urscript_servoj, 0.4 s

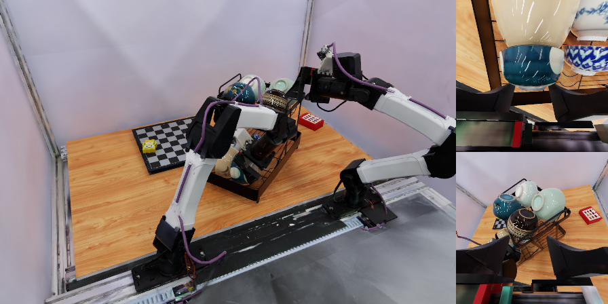R joints 23 38 50 -27 12 21, 255 -223 304, 95 18 -24, 10 -95 -31, 87. L joints -68 119 95 -66 -33 -108, 208 -48 71, 50 21 -84, 59 -79 15, 78. Camera -548 381 775, 74 -33 -58, -40 -92 0
servoj([0.3982, 0.6602, 0.8801, -0.4639, 0.2104, 0.3735]) # right
rq_move(0) # right
servoj([-1.1911, 2.0848, 1.6629, -1.1595, -0.5790, -1.8826]) # left
rq_move(26) # left

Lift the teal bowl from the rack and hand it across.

servoj([0.1903, 0.6931, 0.9840, -0.5442, -0.0622, 0.3577]) # right
servoj([-1.1847, 2.0859, 1.6696, -1.1608, -0.5802, -1.8732]) # left
rq_move(85) # left
